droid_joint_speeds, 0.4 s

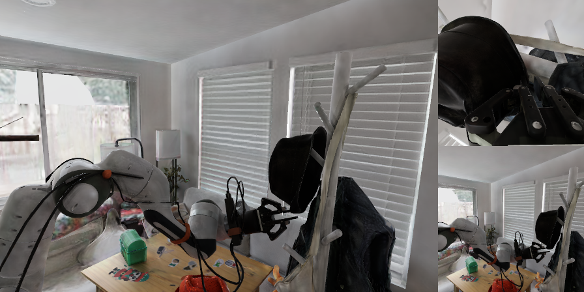R joints -27 14 13 -111 -129 97 29, 633 -383 348, 24 -89 39, -16 -43 -89, 17. Camera -58 -730 650, 72 68 -14, 69 -72 3

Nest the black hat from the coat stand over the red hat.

[0.00, 0.00, 0.00, 0.00, 0.00, 0.00, 0.00, 0.80]
